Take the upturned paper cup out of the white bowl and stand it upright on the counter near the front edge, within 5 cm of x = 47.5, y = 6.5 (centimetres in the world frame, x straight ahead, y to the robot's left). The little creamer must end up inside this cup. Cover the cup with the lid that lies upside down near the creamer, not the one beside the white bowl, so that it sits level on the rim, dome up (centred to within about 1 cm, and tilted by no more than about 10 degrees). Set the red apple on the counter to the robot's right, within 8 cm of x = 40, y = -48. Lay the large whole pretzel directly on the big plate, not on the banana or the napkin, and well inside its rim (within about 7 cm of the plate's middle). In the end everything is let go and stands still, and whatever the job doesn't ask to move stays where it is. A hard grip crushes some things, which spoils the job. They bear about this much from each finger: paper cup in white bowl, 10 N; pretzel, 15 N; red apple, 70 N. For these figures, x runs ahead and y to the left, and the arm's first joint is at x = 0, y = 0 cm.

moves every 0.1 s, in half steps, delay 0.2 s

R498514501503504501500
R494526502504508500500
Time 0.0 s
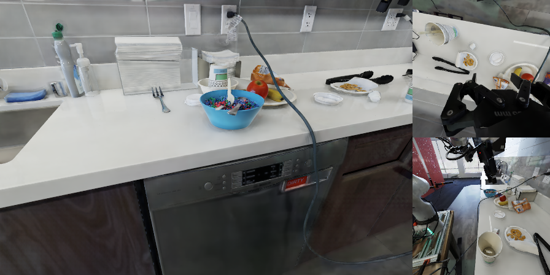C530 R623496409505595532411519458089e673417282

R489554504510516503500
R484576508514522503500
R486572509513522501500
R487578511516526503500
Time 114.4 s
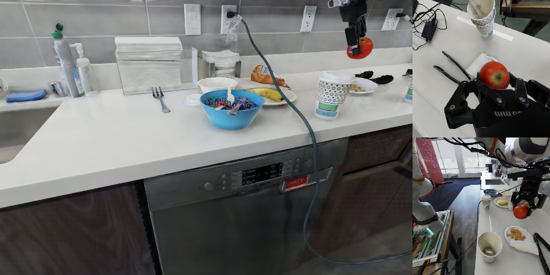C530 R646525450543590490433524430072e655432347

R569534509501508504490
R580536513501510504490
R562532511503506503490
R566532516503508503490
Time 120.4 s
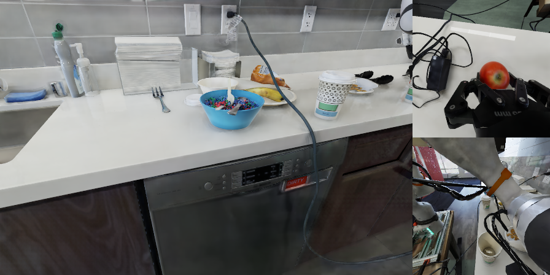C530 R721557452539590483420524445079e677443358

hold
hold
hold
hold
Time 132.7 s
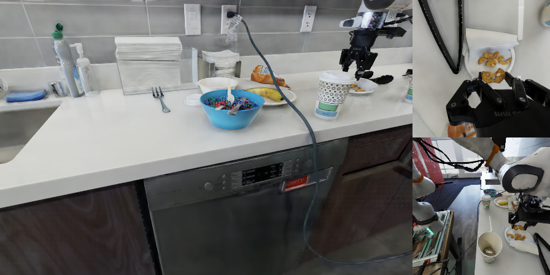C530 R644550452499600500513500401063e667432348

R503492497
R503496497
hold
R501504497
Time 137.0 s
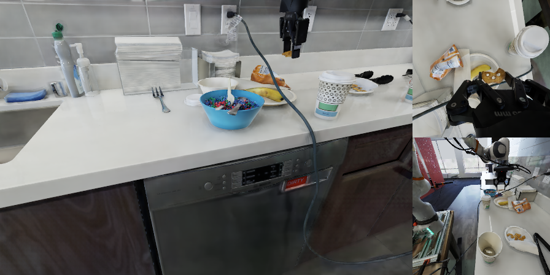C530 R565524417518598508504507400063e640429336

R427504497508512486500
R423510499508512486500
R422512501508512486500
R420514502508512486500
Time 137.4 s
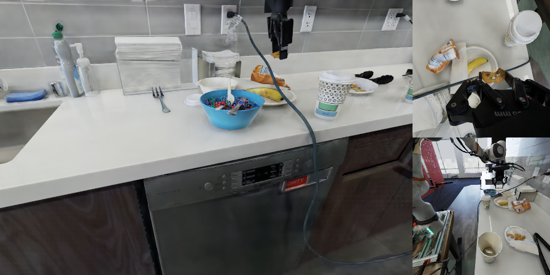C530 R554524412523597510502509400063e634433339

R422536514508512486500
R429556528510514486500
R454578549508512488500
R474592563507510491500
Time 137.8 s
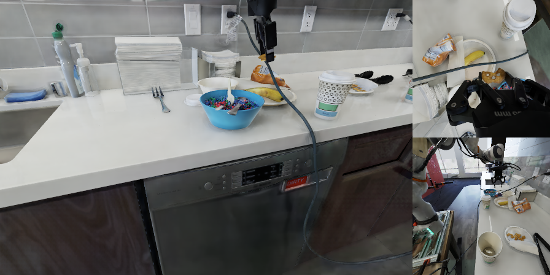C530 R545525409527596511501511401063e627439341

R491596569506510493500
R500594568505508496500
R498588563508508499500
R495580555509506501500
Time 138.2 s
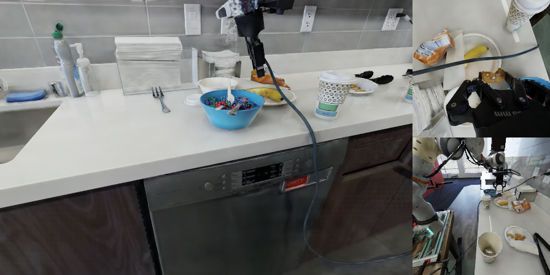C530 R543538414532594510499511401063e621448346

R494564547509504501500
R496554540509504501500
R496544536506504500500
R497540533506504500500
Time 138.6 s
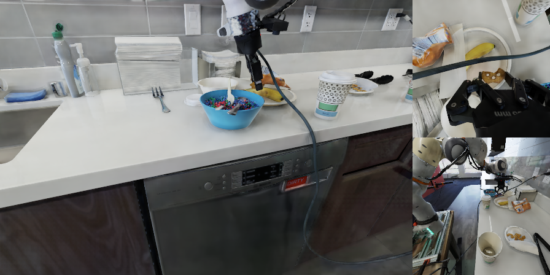C530 R544549419532594510498511401063e619453349

R497538533506504500500
R495534532509504501500
R494530530509504501500
R496528529509504501500
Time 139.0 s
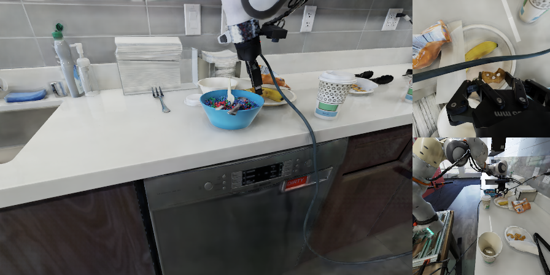C530 R545553420532594509498511401063e619455350

R497528527508504499500
R499528526506504500500
R498526524506504500500
R496524525507504502500
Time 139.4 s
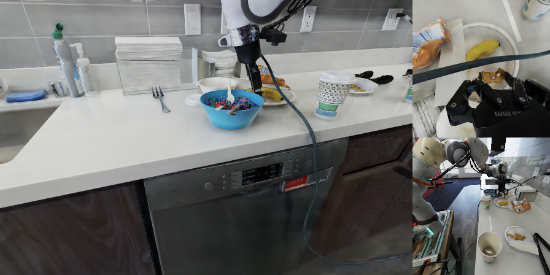C530 R545555421532594510498511401063e618456351

R496520523509504501500
R496518523509504501500
R497516520508504499500
R497516520508504499500
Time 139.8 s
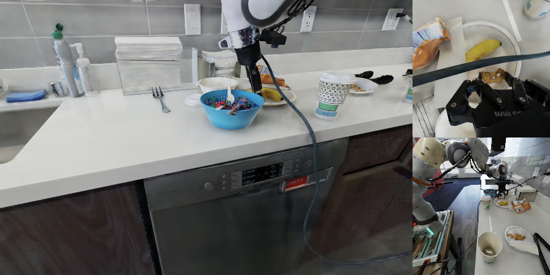C530 R545556422532594510498511401063e618456351

R497516520508504499500
R495516517506504500500
R495510510
R495504508
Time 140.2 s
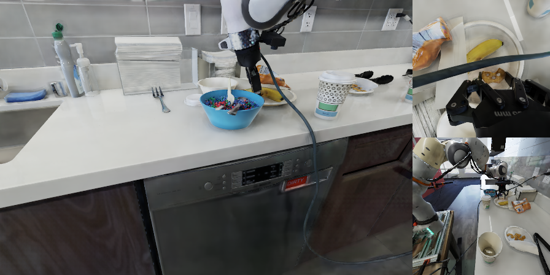C530 R546558423532594512497514401063e618457352

R494498507
R494496502
R497496499
R499498496
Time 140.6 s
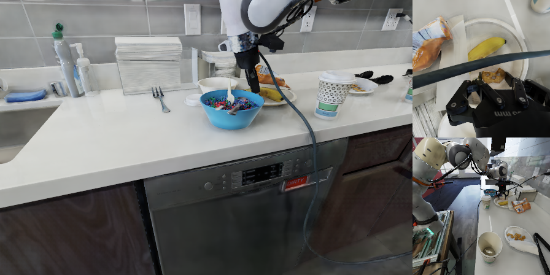C530 R545559425532594513495515401063e618458352

R500500496
R500500494
R500500496
R500500496
R503498497
R504498499
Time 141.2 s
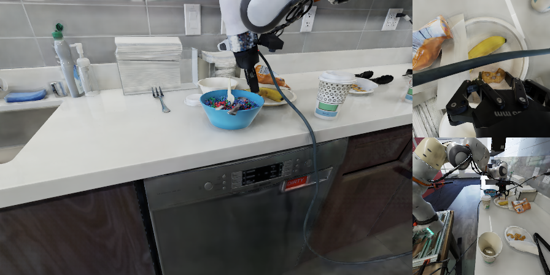C530 R545559424532594513496515401063e618458352

R504498499
R504498499
R504498499499500498509
R504498499499500498509
R502498499500498500507
hold
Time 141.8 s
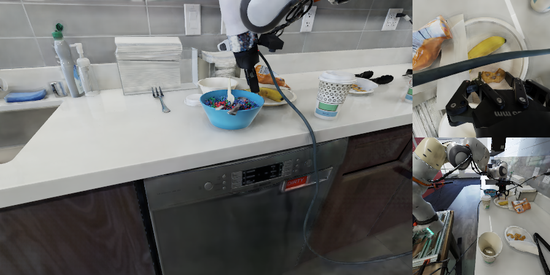C530 R545559424532594512496514401072e618459352

hold
hold
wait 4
R497490499
R495480498
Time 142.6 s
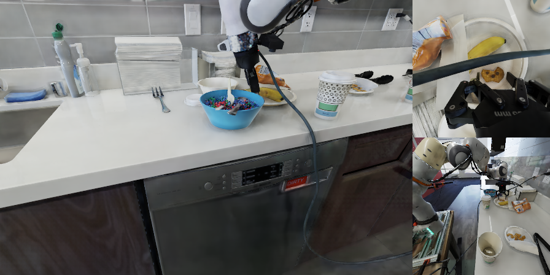C530 R545559424532594512496514401072e618458352

R487458494
R482440492
R476416481
R471400472
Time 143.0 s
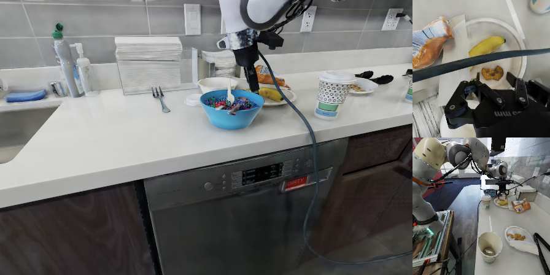C530 R543555424531594513497515401072e617457351

R466388459
R462382450
R465388445494504500500
R467396444494504500500
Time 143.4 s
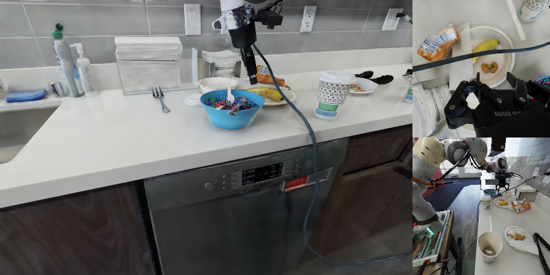C530 R539539420532593516498517402072e616454347

R474422454494504500500
R481446465492502501500
R489474476492502501500
R494492485492502501500
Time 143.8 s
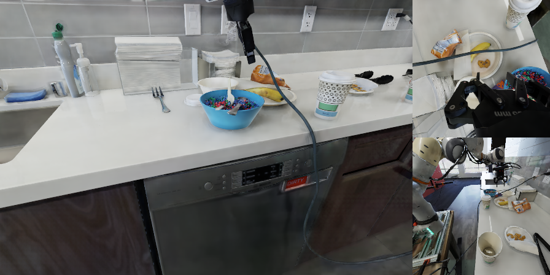C530 R534524414532593516497518402072e615452344

R498502490492504501500
R497504491492504501500
R497506491492504503500
R495506491494502502500
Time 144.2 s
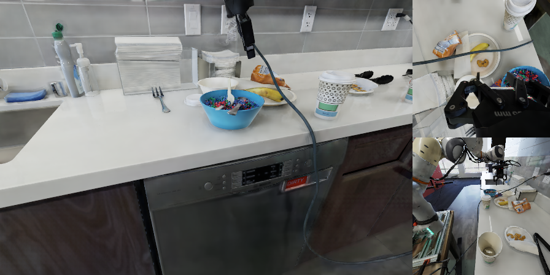C530 R534522413533593515497517402072e614451343

R496506495
R497506499
R498504501
hold
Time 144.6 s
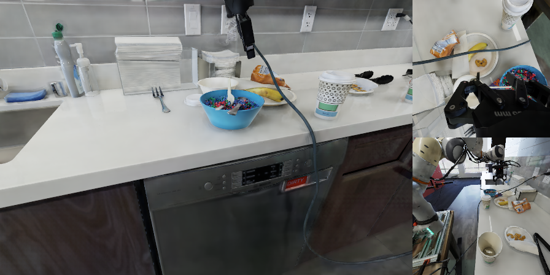C530 R533523412532594513496515401072e614452343

hold
hold
hold
hold
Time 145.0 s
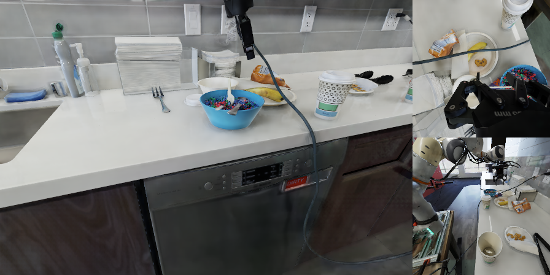C530 R533523412532594512496514401072e614452343

hold
hold
hold
hold
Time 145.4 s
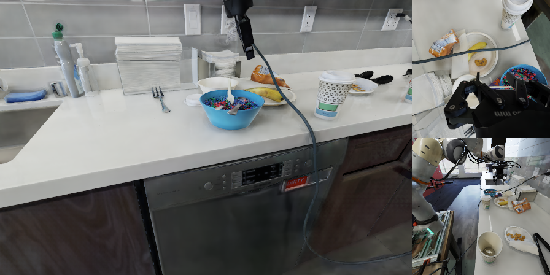C530 R533523412532594513496515401072e614452343

hold
hold
hold
hold
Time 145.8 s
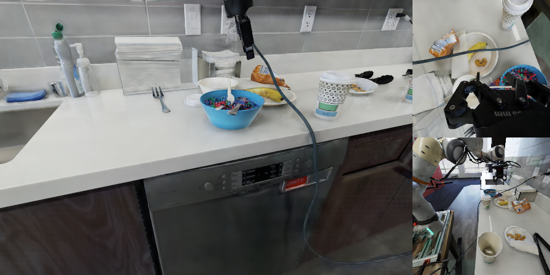C530 R533523412532594513496515401072e614452343

hold
hold
hold
hold
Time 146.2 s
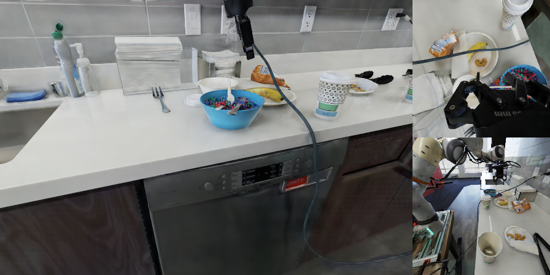C530 R533523412532594513496515401072e614452343

hold
hold
hold
hold
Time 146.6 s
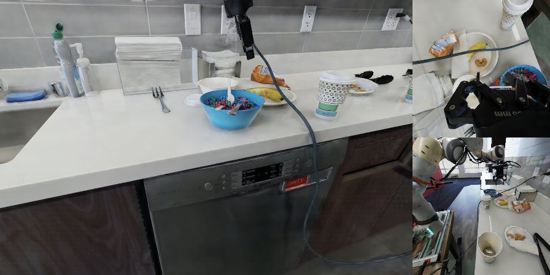C530 R533523412532594513496515401072e614452343

done
